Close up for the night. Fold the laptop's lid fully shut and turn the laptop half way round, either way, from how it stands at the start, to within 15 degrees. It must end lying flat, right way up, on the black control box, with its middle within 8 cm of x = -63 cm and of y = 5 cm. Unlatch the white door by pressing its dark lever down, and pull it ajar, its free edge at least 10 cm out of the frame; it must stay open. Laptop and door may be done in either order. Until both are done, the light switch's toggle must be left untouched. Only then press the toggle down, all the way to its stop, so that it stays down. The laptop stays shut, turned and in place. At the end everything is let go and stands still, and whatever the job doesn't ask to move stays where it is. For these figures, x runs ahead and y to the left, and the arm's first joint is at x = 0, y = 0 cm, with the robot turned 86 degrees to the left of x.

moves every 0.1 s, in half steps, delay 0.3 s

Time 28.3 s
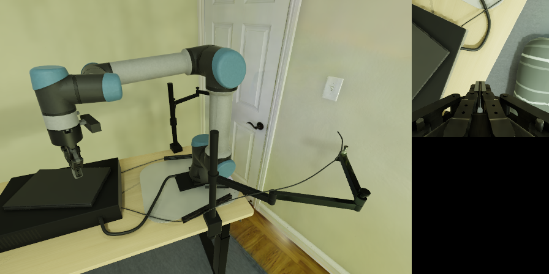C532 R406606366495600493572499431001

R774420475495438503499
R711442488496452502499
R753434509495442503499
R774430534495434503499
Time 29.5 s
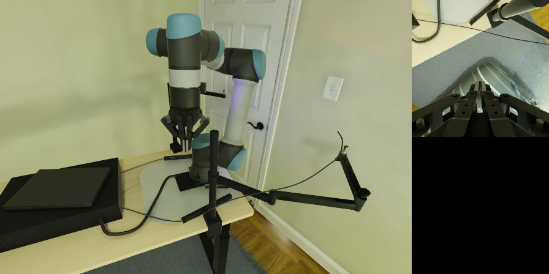C532 R490580365499599483600500493001

R517504507
R509506504
R505504502
R503504501
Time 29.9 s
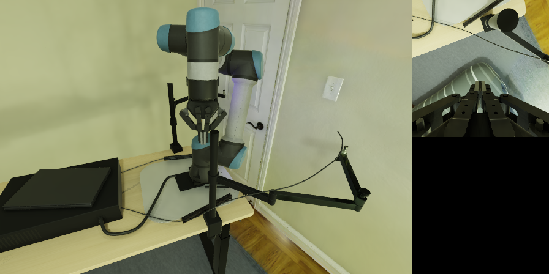C532 R499578369500598482600500502001

hold
hold
hold
R505504497
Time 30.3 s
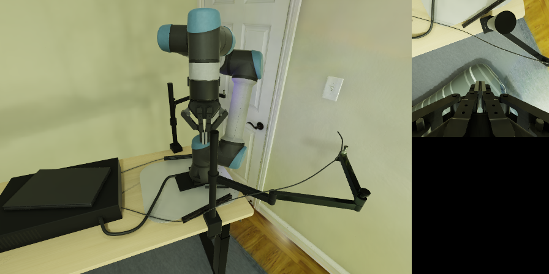C532 R500578369500599483600500503001

R520506496497494499499
R548510493495484498499
R580514489494474497499
R615520491491460496499
R652524497488448495499
R686530506487438493499
